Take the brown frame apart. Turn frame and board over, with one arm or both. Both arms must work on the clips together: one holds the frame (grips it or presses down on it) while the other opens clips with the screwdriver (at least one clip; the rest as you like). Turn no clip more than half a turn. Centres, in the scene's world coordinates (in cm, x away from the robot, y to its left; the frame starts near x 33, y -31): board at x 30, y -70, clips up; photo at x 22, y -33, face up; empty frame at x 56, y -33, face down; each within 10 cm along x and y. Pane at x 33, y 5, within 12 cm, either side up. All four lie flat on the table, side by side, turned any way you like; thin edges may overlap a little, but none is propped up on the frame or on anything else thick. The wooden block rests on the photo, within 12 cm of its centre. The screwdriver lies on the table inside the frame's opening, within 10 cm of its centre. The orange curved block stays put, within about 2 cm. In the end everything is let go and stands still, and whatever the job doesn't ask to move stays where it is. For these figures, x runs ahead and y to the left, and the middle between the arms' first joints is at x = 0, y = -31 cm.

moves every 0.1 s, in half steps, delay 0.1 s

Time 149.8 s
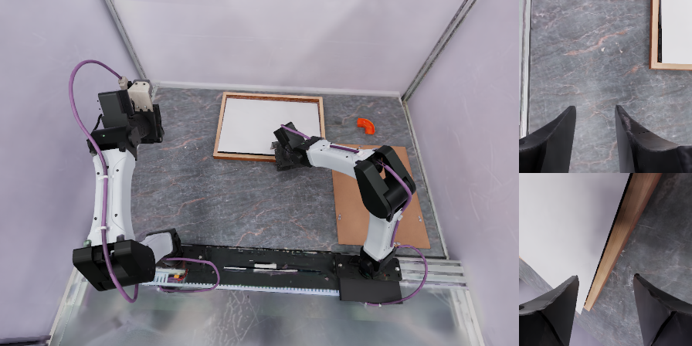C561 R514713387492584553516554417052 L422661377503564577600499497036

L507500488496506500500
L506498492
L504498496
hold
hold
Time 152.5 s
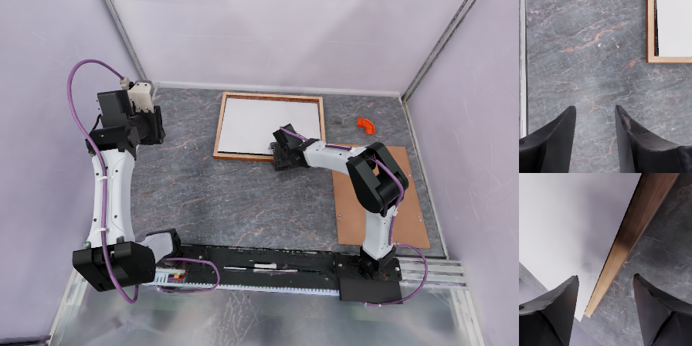C561 R512718390489583554515555418052 L423661376505565576600499494036

R515538509
R516538507
R516534507
R516536507
R515538509
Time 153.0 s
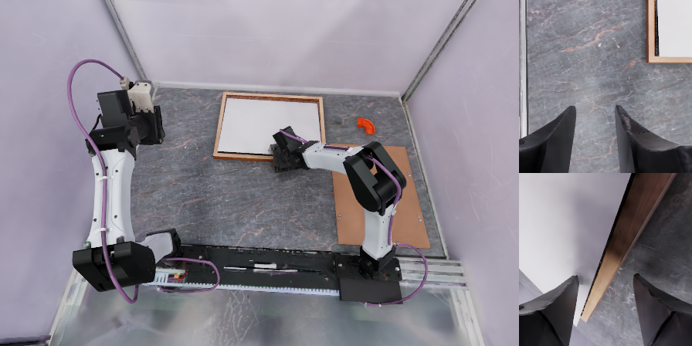C561 R513720390489583554515555418052 L423661376505565576600499494036

R515536509
R516540507
R516540505496500496500
R518538505496500496500
R518540505496500494500
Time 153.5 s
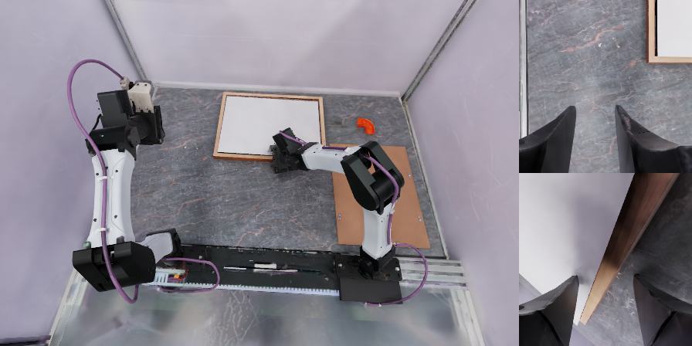C561 R512722390489583555515556418052 L423661376505565576600499494036

R518546505496500494500
R520546503494500494500
R522552501494500492500
R500500500500500500500
R500500500
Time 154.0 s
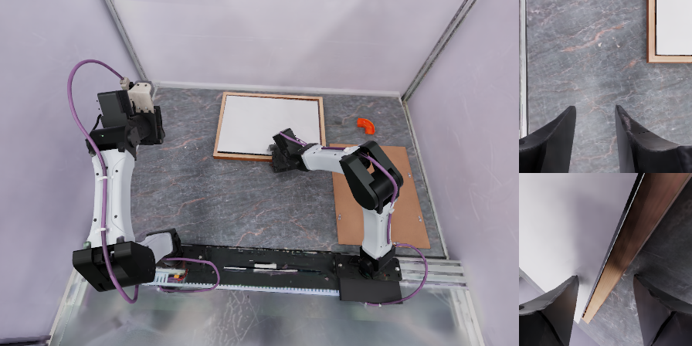C561 R511722392487581557514558420052 L423661376505565576600499494036

hold
R506504502
R505502488
R505502476
R504504462
R501504452
R501504452
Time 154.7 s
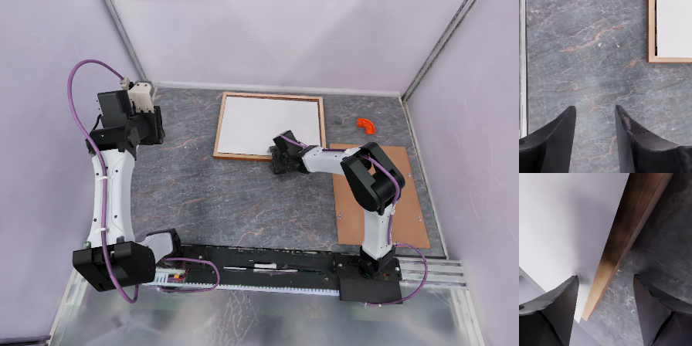C561 R511722389486581556514558420052 L423661376505565576600499494036

R501504454
R503486456
R505466456
R506464468522510499500
R507468484544518499500
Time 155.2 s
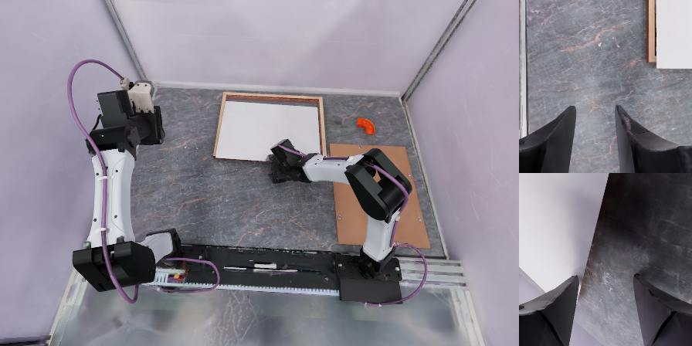C561 R510720380485581556515558420052 L423661376505565576600499494036

R508480496562526500496
R501478516574530504500
R496460534583534509493
R497452542587536513500
R500456538587538513494
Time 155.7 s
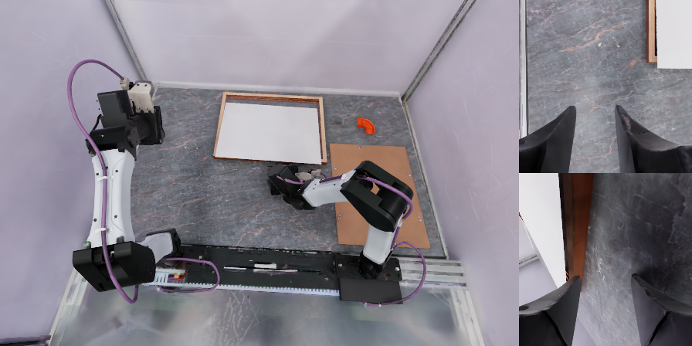C561 R509720374492557582510582444046 L423661376505565576600499494036

R504454530589538513500
R508450526569532512500
R513448523547524509500
R517452519529518508500
R515464517518512505500
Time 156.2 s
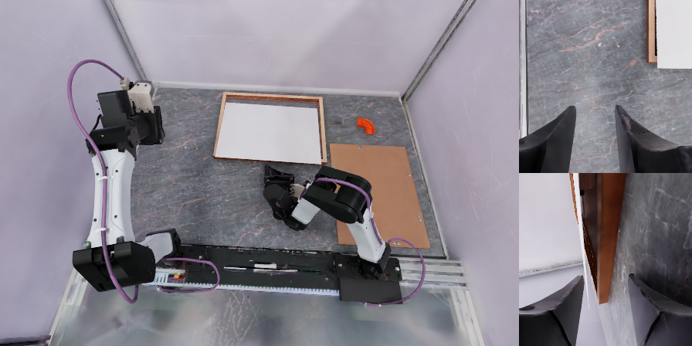C561 R507718376501527596501596473043 L423661376505565576600499494036

R513482511510510499500
R512496507506508496500
R512504505502506496500
R508506504
R504508502
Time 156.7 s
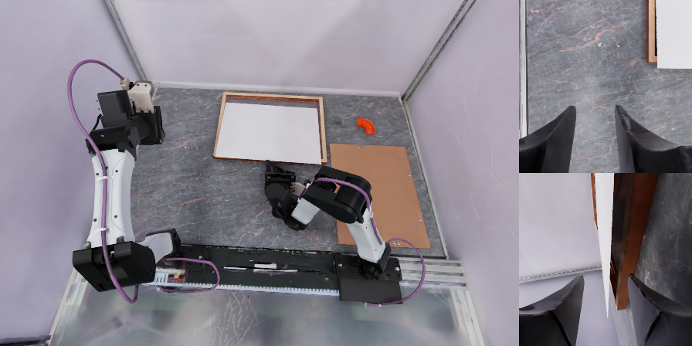C561 R509713378504520598498598480043 L423661376505565576600499494036

R502508502
R500506502
R500504502
hold
hold
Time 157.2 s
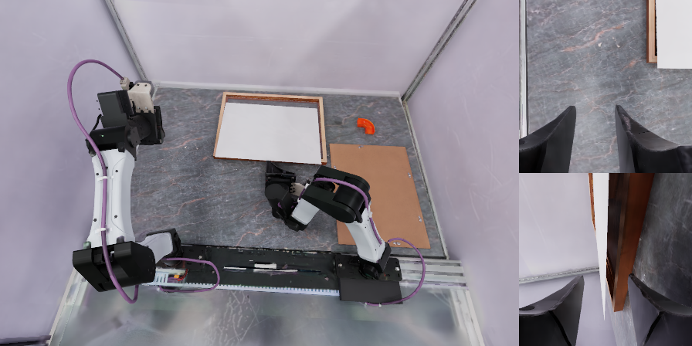C561 R509714378505520598499598480043 L423661376505565576600499494036

hold
R503500514498500500500
R508502528496502498500
R510502541494502498500
R509500550492502498500
R503498550492500498500
R501498548492500498500
R496496532494498500500
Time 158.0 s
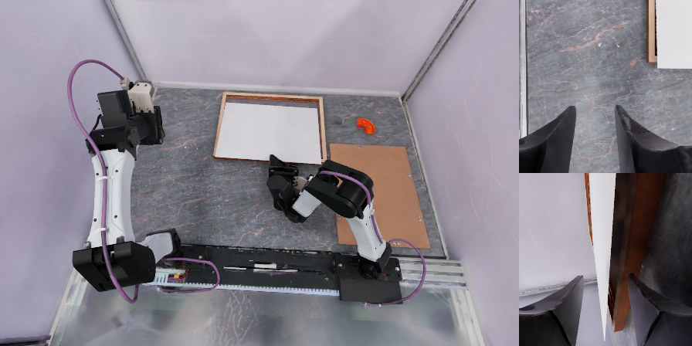C561 R513715385510524597499597476043 L423661376505565576600499494036

R493496518
R490476509
R488454509
R488446509500496502460
R489438511502498506460
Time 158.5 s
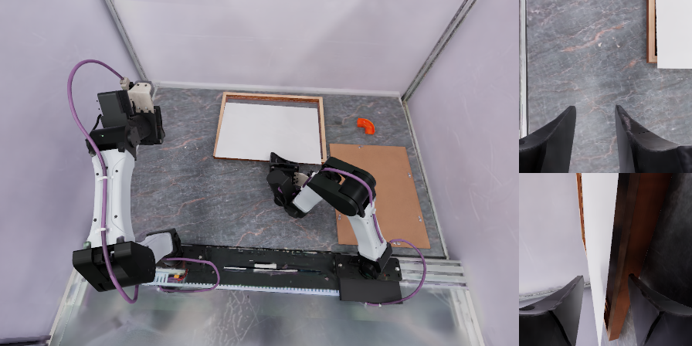C561 R514715387510527596502596472029 L423661376505565576600499494036

R488444509504498506472
R490460505
R492474502
R494478502
R492448498506498500499
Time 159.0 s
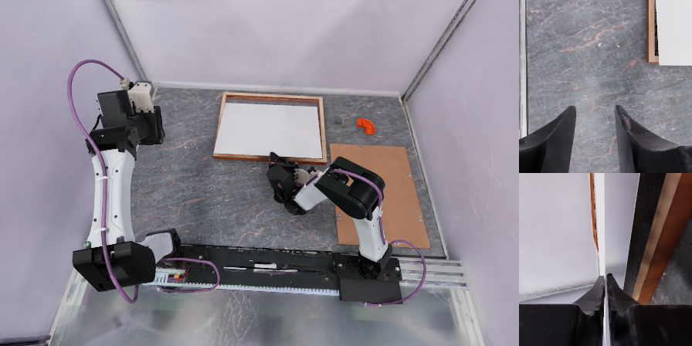C561 R513710388510526596500597474002 L423661376505565576600499494036

R492418492512498499499
R493388488518498499499
R495374486520498499499
R497410484516498497500
R497446484510498497500
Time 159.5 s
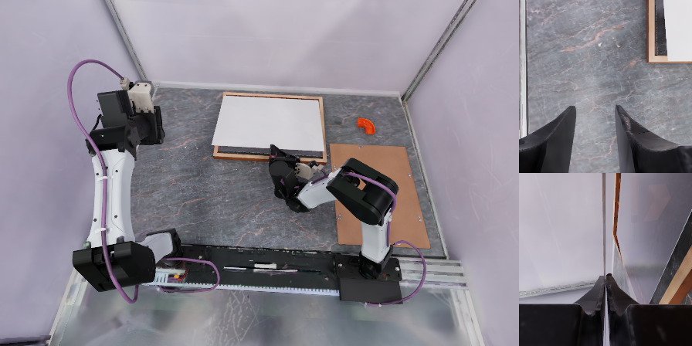C561 R513695388509517598499598483001 L423661376505565576600499494036

R497480486
R497488488
R497484488
R495484488
R495484490
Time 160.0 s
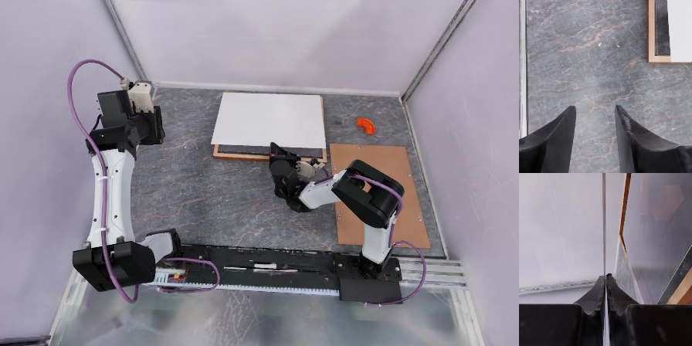C561 R513694388510517598502598483001 L423661376505565576600499494036

R498480496504500506500
R500478500504500506500
R502484502
R500494500
hold
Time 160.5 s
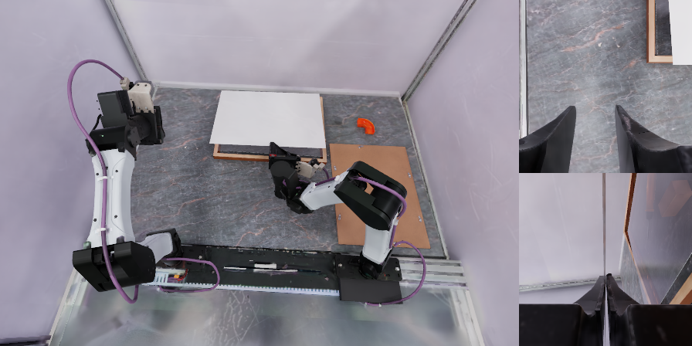C561 R512691387509515598500599485001 L423661376505565576600499494036

R500506500
R500506500
R500506500
R500506500
R500506500
R500506500
R500506502
R500504500
R500504500
R500504500
R500504500
R500504500
R500504500
R500458500502498470500
R500412500507494442500
R498374498507492413500
R494342498510492401500
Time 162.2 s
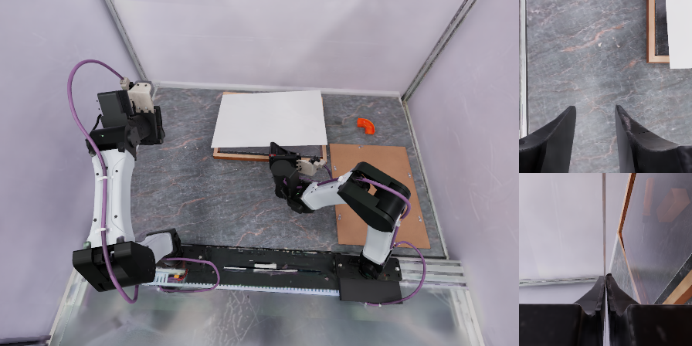C561 R513689386509514599515598484001 L423661376505565576600499494036

R490348499506492391500
R490378495499492380500
R494420492490494372500
R496442492488494368500
R497452490486494371500
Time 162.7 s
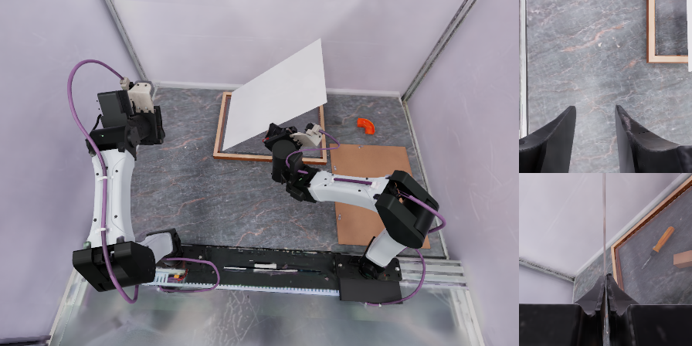C561 R510664386509505599568573490001 L423661376505565576600499494036

R497452490486494373500
R497452488486494375500
R497456486485494377500
R495474480481492375500
R495490476479490375500
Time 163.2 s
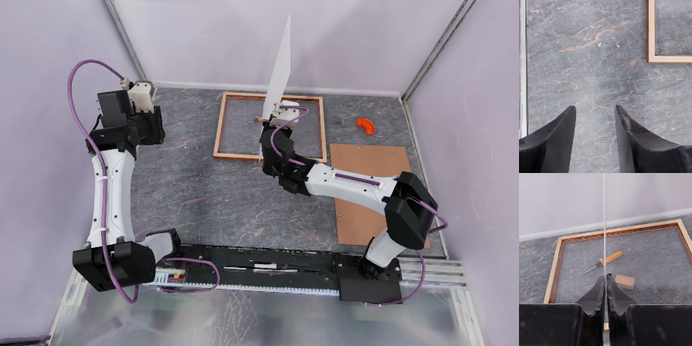C561 R508654384508507599600504492001 L423661376505565576600499494036

R492504470474490373500
R494508468474488373500
R494510458473486377500
R495514448471484380500
R496524428469482382500
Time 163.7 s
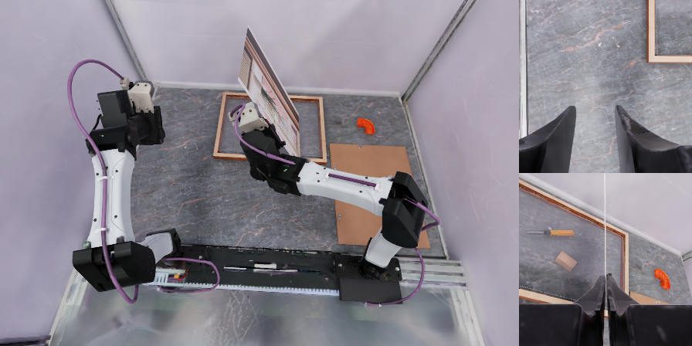C561 R506656378506515599583444504001 L423661376505565576600499494036

R497532414467480384500
R500542394467480392500
R505546379468480402500
R510544367473486423500
R516540361476490441500
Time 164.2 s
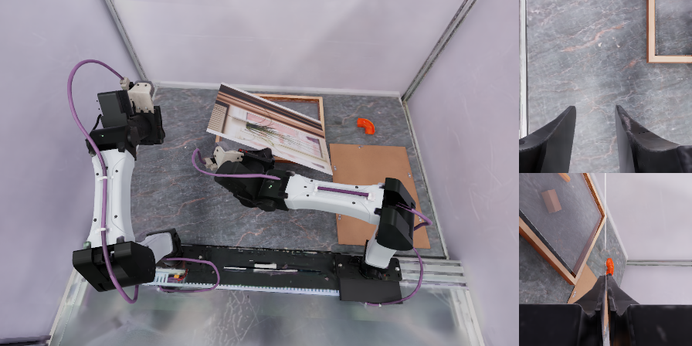C561 R502664359503532595533410529001 L423661376505565576600499494036

R520536361481496457500
R524532360486498467500
R524534366488500473500
R524538368488502475500
R524556396491504481500
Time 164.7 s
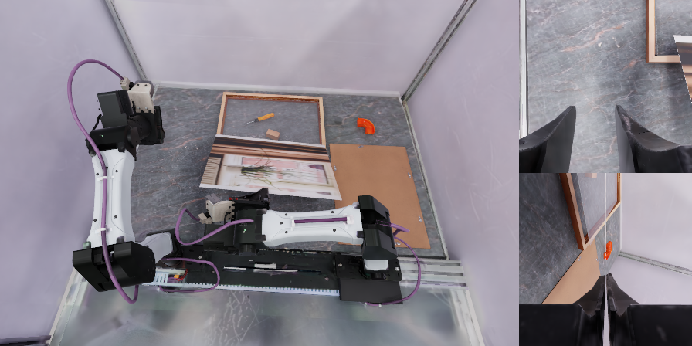C561 R499673331502542591508410542001 L423661376505565576600499494036

R524572424493506484500
R524588459499508490500
R523598479502508492500
R516586493504506494500
R506570498
